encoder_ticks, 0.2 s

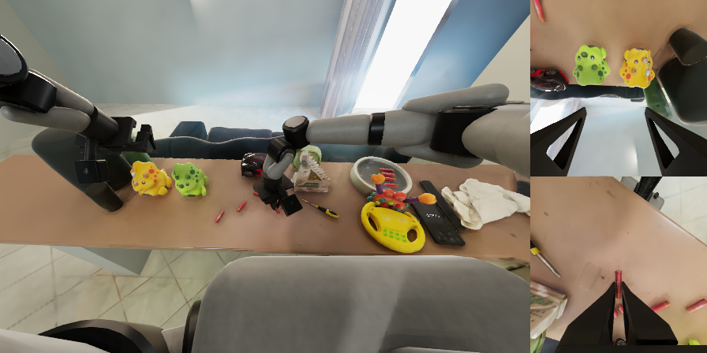R joints -70 21 -79 -93 -27 -52 -74, 361 28 43, -12 -8 -99, -46 89 -2, 9. L joints -93 91 -81 -105 -75 -54 -10, 408 387 228, 46 2 -89, -3 100 1, 90. Torso joints 709. Base. Camera 64 61 491, 69 -1 -73, 0 -100 0
1251,2287,1149,992,1737,1454,1206,9,995,3085,1121,849,1194,1438,1934,90,709,0,0,2048

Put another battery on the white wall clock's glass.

1233,2381,1134,916,1747,1529,1228,0,995,3085,1121,849,1194,1438,1934,90,709,0,0,2048
